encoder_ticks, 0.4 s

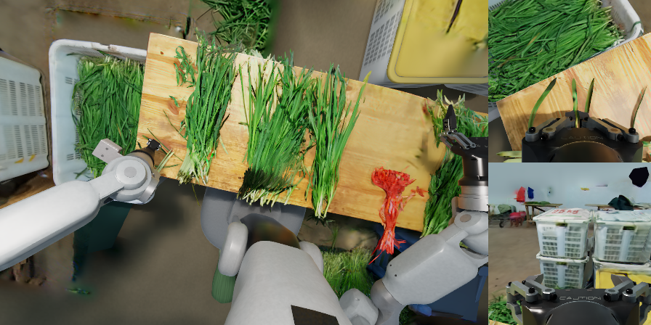R joints -68 78 55 106 6 -22 -40, 541 -318 206, 92 28 -26, 29 -96 2, 101. L joints 49 2 36 -121 -152 -28 -44, 187 450 8, 9 23 -97, 94 -35 0, 6. Camera 345 174 723, -18 -4 -98, 29 -96 -1
1276,2930,2668,3249,2113,1800,1587,101,2609,2071,2458,672,315,1726,1552,6

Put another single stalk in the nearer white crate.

1276,2930,2668,3249,2113,1800,1587,101,2567,2208,2429,661,225,1849,1567,3
